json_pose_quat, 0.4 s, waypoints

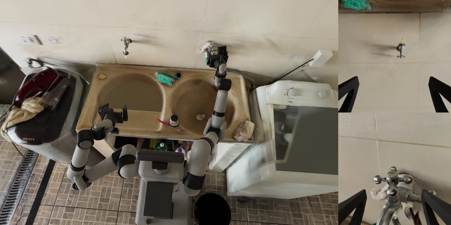R 679 -249 332, 95 30 -3, 30 -95 3, 68. L 279 251 318, 93 -1 -37, 1 100 1, 89. Camera -200 -42 1182, 47 3 -88, 6 -100 0
{"right": {"position": [0.679, -0.249, 0.332], "rotation": [0.093, -0.708, -0.121, -0.689], "gripper": 0.068}, "left": {"position": [0.279, 0.251, 0.318], "rotation": [0.561, 0.009, 0.828, 0.002], "gripper": 0.089}}

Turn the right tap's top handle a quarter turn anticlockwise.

{"right": {"position": [0.707, -0.240, 0.341], "rotation": [0.081, -0.708, -0.106, -0.694], "gripper": 0.052}}
